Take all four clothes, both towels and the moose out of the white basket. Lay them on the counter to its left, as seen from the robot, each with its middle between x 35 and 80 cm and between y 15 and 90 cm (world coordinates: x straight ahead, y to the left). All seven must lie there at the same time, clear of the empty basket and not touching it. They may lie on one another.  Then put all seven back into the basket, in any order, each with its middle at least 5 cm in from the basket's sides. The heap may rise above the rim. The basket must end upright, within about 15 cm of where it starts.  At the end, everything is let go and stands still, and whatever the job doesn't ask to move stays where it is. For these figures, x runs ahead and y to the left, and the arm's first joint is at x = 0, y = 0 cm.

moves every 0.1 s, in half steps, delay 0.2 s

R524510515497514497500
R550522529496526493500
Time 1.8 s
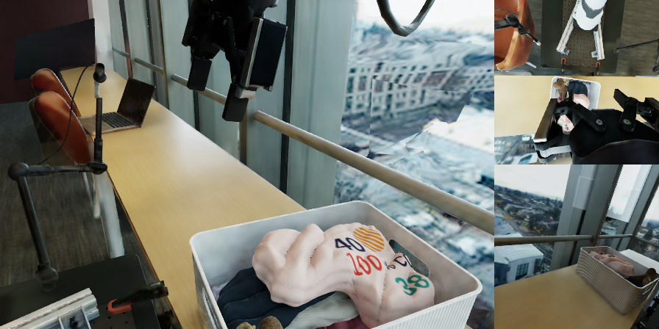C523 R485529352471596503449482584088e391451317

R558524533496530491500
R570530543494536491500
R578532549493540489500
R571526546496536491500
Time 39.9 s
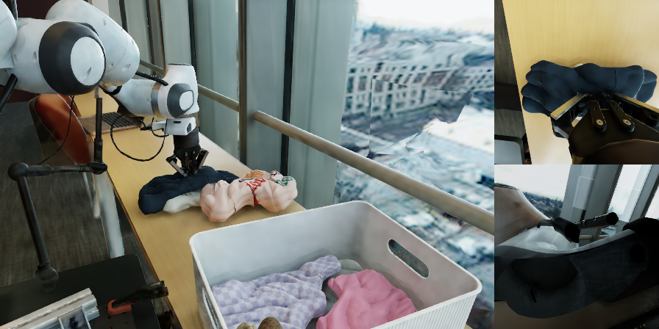C523 R450624504502600502580497559011e414518395

R502550501
R502548500500502502528
R502544500500502502528
R501542498500502502528
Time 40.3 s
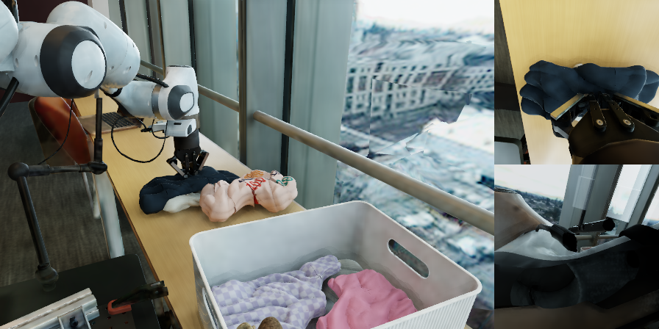C523 R450625505502600502580497559012e414519395

R500538498500502502519
R501532498500502502509
R502526500
R501520498
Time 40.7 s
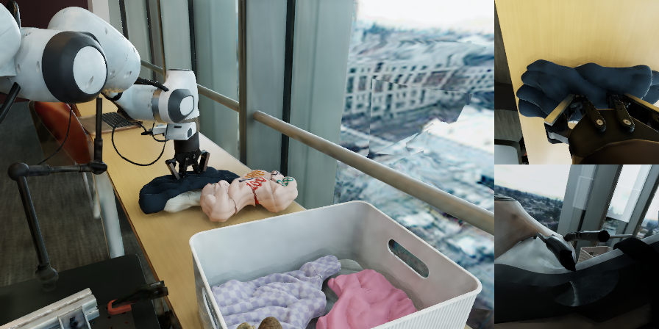C523 R450628505502600502580497560040e414521395

R500518498
R498514499
R497512497
R495512497
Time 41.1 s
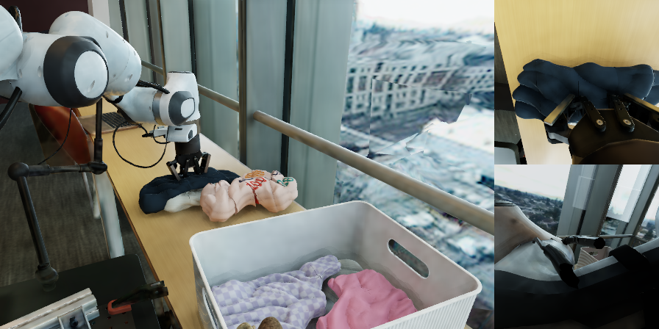C523 R451629505503600502580497559040e414523396

R492506500
R495492503
R497480505
R497478505
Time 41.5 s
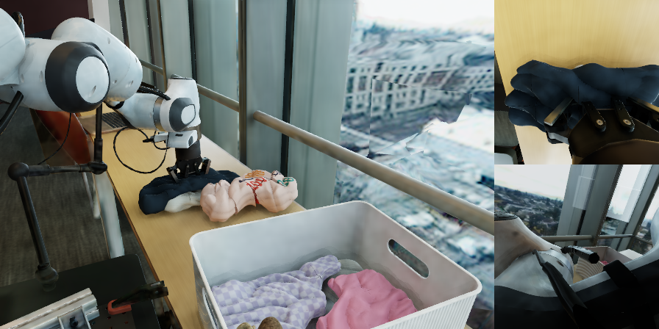C523 R450633504502600501581498559040e414525396

R499480502
R498484500
R498488499
R497494495
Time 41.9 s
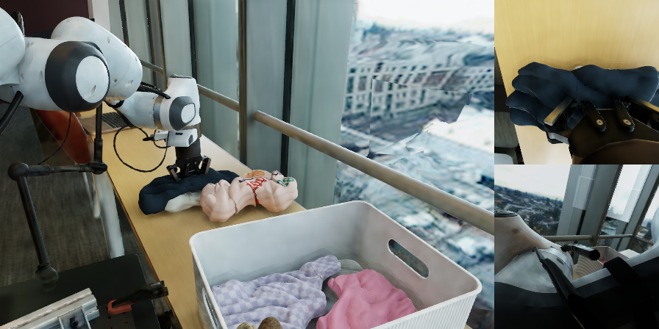C523 R450632505502600502581497559040e414525396

R498500492
R498502490
R498502490
R498502492
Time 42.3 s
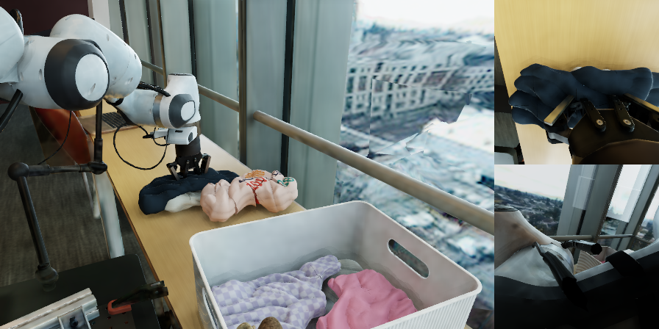C523 R450631506502600503581497559040e414524396

R499500494
R501498496
hold
hold
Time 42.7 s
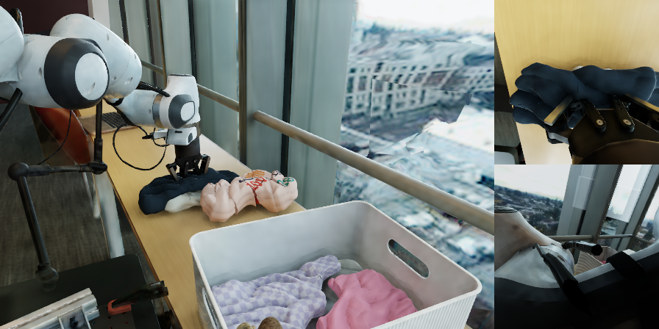C523 R450631505502600502581497559040e414524396

hold
hold
hold
hold
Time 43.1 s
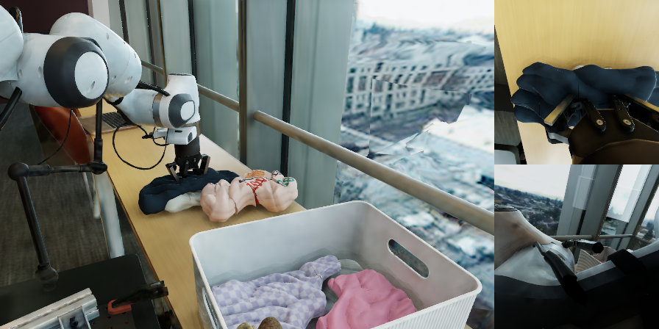C523 R450631504501600502581498559040e414523396

R506454492500498500536
R508404484500496500536
R512360474500494500533
R514332466500494502523
R516328449499494502514
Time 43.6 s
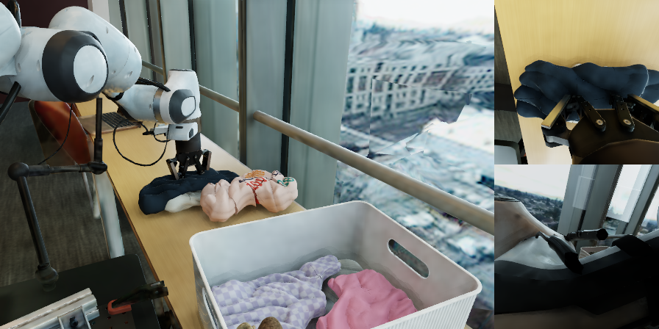C523 R451625504502600502580497559057e414519395

R519336436
R526358420
R532374410498496500500
R543398397
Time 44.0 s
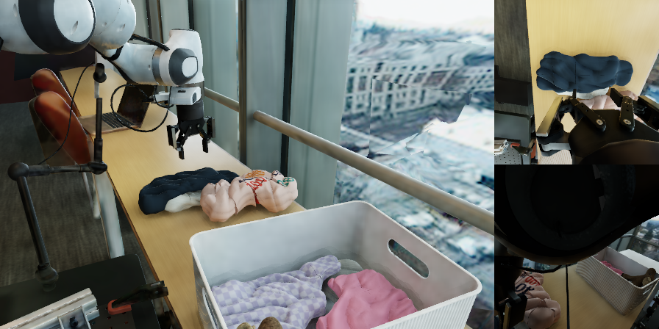C523 R455599500501600503579497562076e415500389

R551412387498494500500
R551436389498494500500
R551454395500492500500
R547468404500492500500
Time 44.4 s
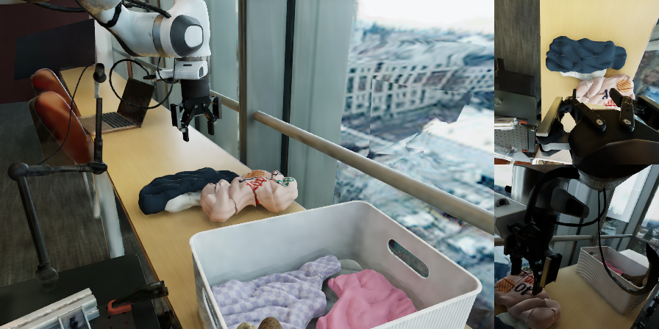C523 R462583486501600502577498564076e415485379

R545480413502492500500
R548486420504492499500
R552490426505492497500
R556490427505492497500
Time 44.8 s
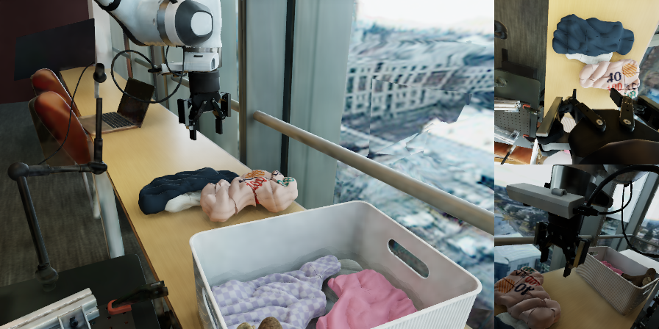C523 R469578471499600499574501567076e416475370

R556492427505494497500
R557490429507494496500
R559490430507496496500
R559490430507496496500
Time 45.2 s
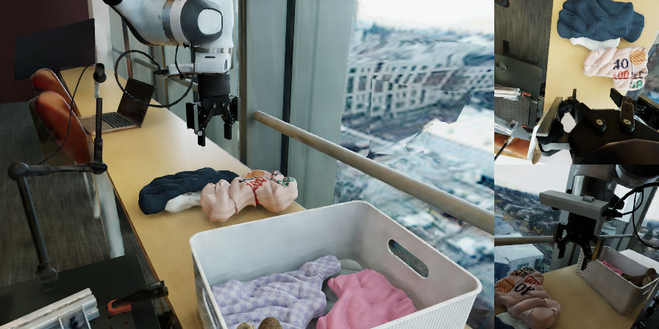C523 R476577457499600498572503570076e416470363

R560490432507496494500
R562490431507496494500
R562490433507494494500
R562490433507494494500
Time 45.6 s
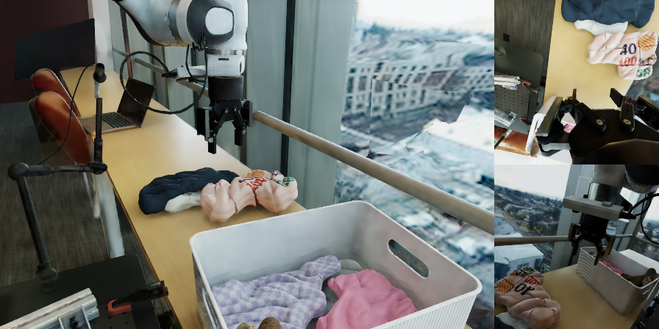C523 R483577444498600498570503571076e417466357

R564488433507496494500
R566488432507496494500
R566488434507496494500
R566488434507494494500
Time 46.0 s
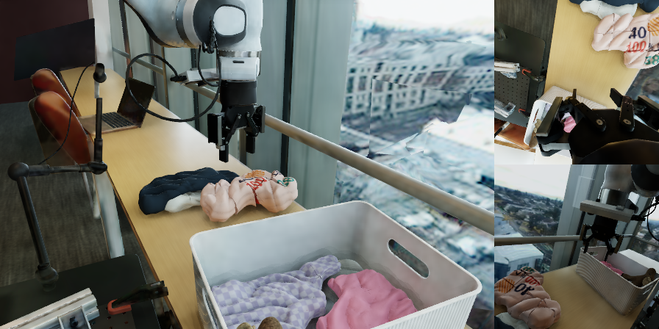C523 R490576431498600497568503573076e417463352

R569488436507494494500
R569488436507494494500
R569488436507496494500
R571488435506496492500
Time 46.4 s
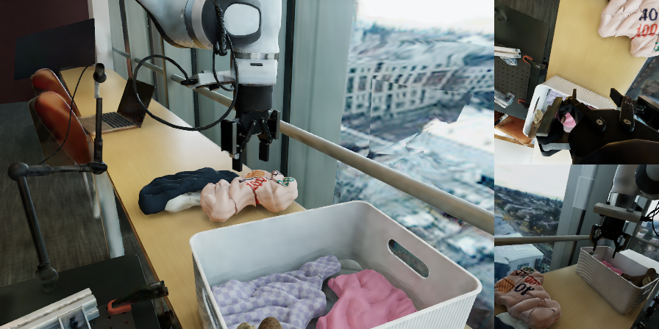C523 R498576419497600498566504575076e417462347

R571488435506496492500
R573488435506494492500
R572488433504494493500
R574488433504494493500
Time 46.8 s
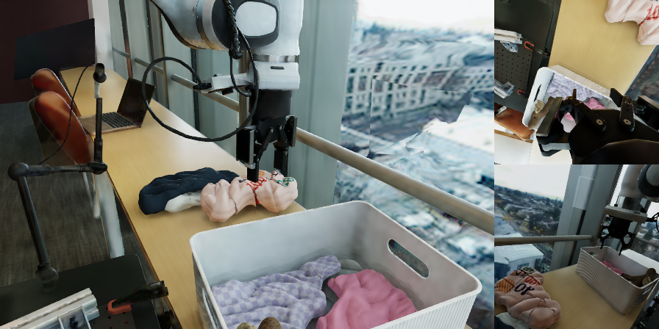C523 R505576406497600498564503577076e418461343

R574488433504496493500
R574488433504496493500
R576488432504496493500
R576486432504494493500
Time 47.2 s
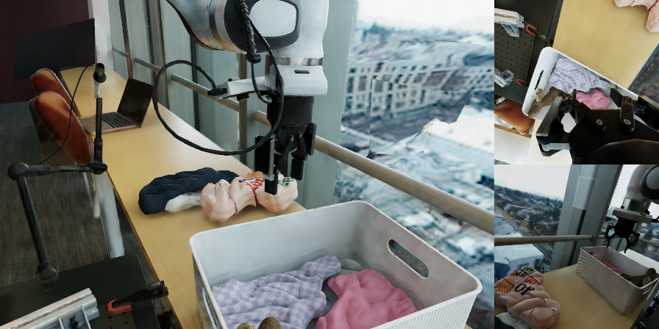C523 R512575394497600498562503578076e419460340

R578486432502494493500
R577486436502494493500
R566486457502496493500
R562486466502496493500
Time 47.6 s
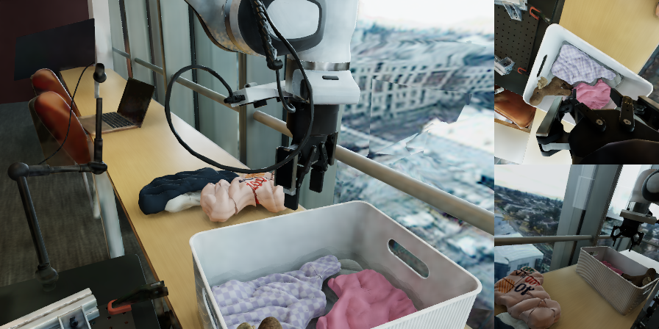C523 R519575381497600499560503580076e421460337

R559486473502498493500
R560488477501498494500
R560488477501498494500
R554490487501498494500
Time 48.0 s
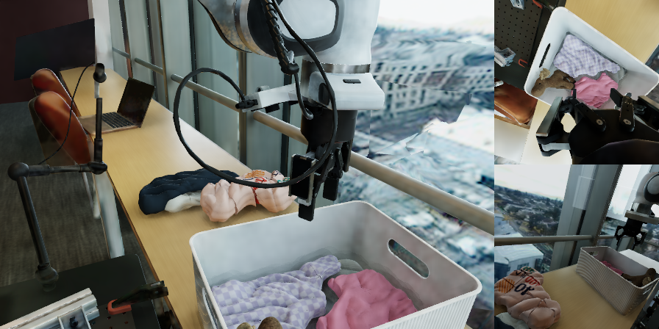C523 R523574373497600500559502581076e422460336

R553492489501498494500
R550494492
R552494493
R551494492
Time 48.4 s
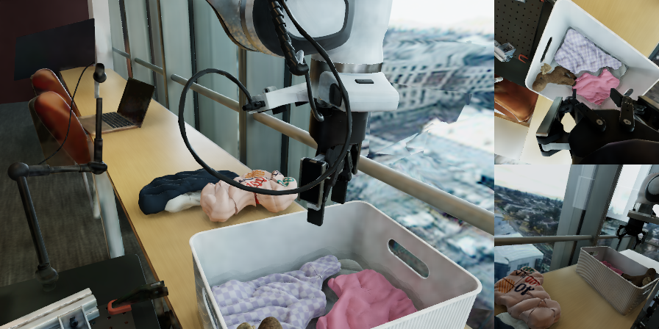C523 R525574369498600500558501581076e422460335

R553494491
R553494491
R551496498
R548496503
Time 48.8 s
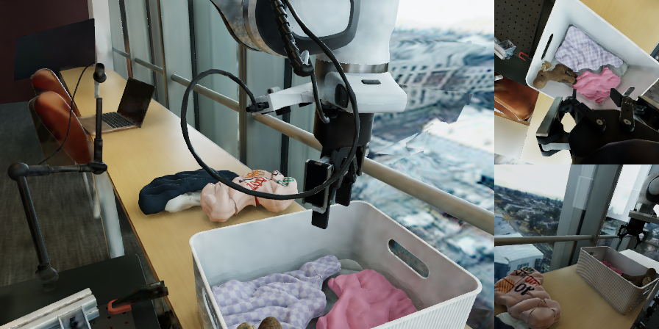C523 R527573367498600500558501582076e423460334

R545496506
R543496508
R541496508
R539496507
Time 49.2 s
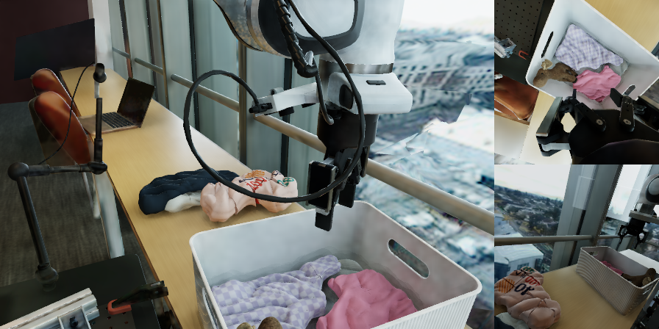C523 R528573366498600500558501582076e423460334

R531496507
R520494505
R509494504
R500494502
